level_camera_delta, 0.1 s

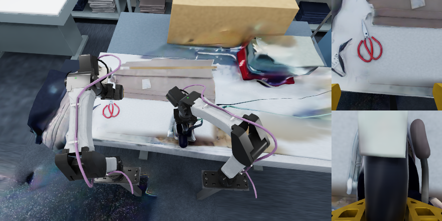R 86 811 417, 3 97 25, 100 -4 3, 28. L -252 654 463, 2 89 46, 100 0 -4, 92. Camera 926, 0 87 50, 100 0 0

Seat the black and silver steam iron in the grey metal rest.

R491502517501500504472 L500500500500500500501
